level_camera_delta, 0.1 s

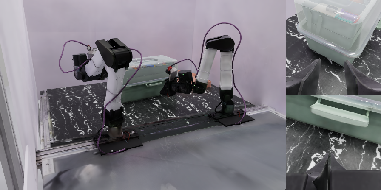R 109 507 1332, -71 16 69, 69 -6 72, 0. L -210 383 1280, 49 5 87, 87 0 -49, 40. Camera 583, 0 37 93, 100 0 0

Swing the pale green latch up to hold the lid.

R487487507501504510500 L500500500500500500500
